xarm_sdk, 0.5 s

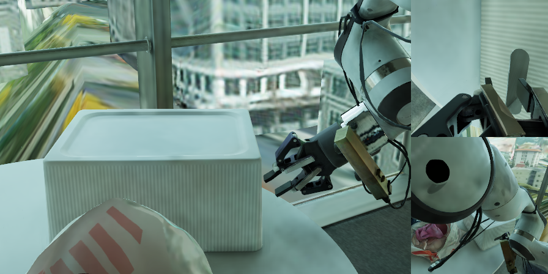R 620 -291 63, 61 51 -61, 43 43 79, 31. Camera 137 387 507, 65 -65 -39, -71 -71 0
arm.set_servo_cartesian([620.2, -290.8, 62.5, 127.7, 2.3, 131.9])
arm.set_gripper_position(320)

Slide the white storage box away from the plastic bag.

arm.set_servo_cartesian([639.2, -278.4, 42.5, 127.9, 2.4, 132.1])
arm.set_gripper_position(323)
